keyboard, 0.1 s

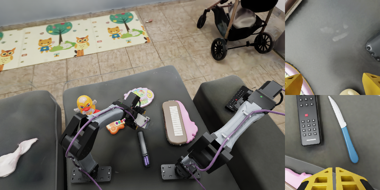R 480 657 336, 39 87 30, 62 -1 -78, 0. L -4 869 387, 43 89 14, -47 35 -81, 72. Camera 935, 1 84 54, 100 -1 0

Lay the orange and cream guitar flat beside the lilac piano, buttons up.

L> a7 f1 w1 k2 q3 j1 x1
